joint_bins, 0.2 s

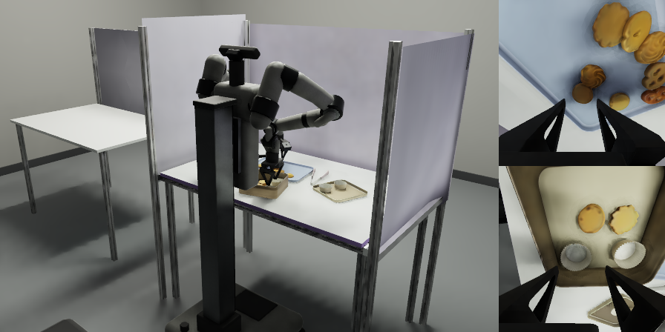R joints -58 31 -104 -128 30 72 -5, 218 -37 63, 0 0 -100, 97 24 0, 78. L joints -67 27 -92 -70 -2 8 -51, 509 139 47, 0 0 -100, -88 47 -1, 52. Torso joints 640. Base. Camera -1312 -1149 819, 73 59 -34, 63 -78 0

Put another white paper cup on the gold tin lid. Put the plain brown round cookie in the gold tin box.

132 125 123 136 129 123 136 222 131 125 128 131 126 128 130 150 128 128 128 128
